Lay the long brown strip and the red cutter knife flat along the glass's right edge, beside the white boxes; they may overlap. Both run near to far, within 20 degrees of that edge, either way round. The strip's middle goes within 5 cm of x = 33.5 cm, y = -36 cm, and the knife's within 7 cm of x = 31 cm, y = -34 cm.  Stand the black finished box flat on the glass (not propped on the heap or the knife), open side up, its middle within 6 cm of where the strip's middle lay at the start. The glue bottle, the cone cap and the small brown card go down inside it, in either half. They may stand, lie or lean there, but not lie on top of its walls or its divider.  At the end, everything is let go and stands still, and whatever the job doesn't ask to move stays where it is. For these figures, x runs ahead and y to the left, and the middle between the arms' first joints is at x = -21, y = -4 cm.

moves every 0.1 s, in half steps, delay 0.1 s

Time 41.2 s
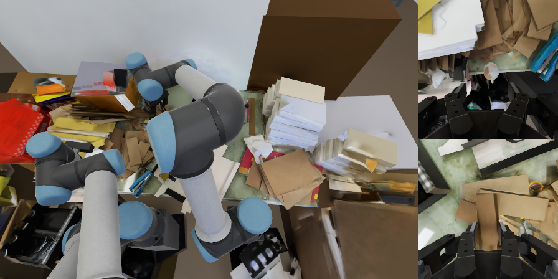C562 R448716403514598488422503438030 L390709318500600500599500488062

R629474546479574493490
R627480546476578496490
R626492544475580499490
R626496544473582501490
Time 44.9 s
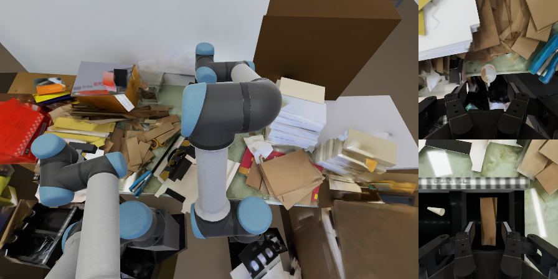C562 R494720419494598480404500528041 L391712319500600500599500488062

R566386445506496498506 L502560501
R584394429508494498511 L502560499
R584394429508494498505 L502554499
R584396427508494498509 L502540499
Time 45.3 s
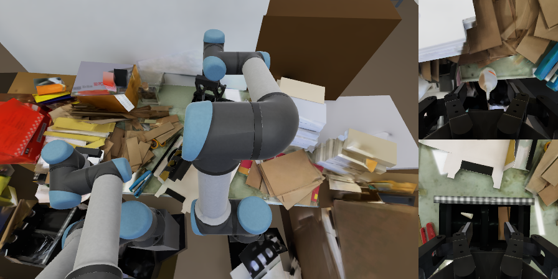C562 R505699409495599483403500526050 L392722319500600500599500489062

R582396428506494498505 L500532500
R584396427506494498509 L500520500
R584396427506494498505 L501514498
R584398427506494498509 L501506498
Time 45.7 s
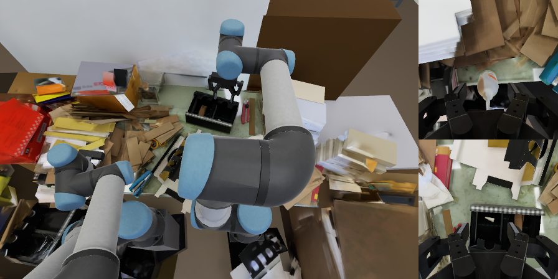C562 R520680395497599488402500522059 L392727319500600500599500488062

R582398428506494498505 L501504498
R584398427506496498510
R584396427508496498505
R584396427508494498510
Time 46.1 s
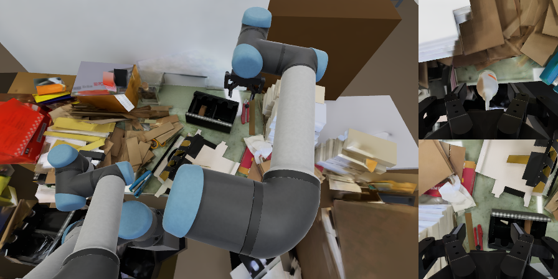C562 R535661382499600492402500518069 L392727319500600500599500488062

R582394428508494500505
R582394428506494500509
R582394430506494500505
R577402433506494498508
